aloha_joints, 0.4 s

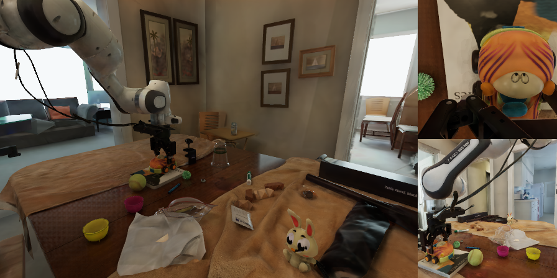R joints 27 42 0 -89 -1 131 16, 626 322 59, -1 0 -100, -21 98 0, 73. Camera 213 -468 385, 63 73 -25, 76 -65 0
[0.472, 0.740, 0.000, -1.553, -0.011, 2.278, 0.282, 0.82]

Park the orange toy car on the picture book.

[0.467, 0.758, 0.000, -1.533, -0.011, 2.289, 0.277, 0.37]
